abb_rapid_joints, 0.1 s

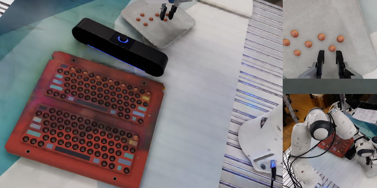R joints -22 24 -16 -131 12 153 52, 408 -327 33, -2 1 -100, -81 -58 1, 24. Camera 385 415 733, 1 -50 -87, -93 -31 18
MoveAbsJ [-21.6,23.8,-15.8,-131.4,12.5,152.8,51.6], vmax, fine, tool0;
g_MoveTo 23.6;

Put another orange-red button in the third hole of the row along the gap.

MoveAbsJ [-22.5,25.0,-15.3,-131.1,13.5,154.8,49.6], vmax, fine, tool0;
g_MoveTo 22.5;
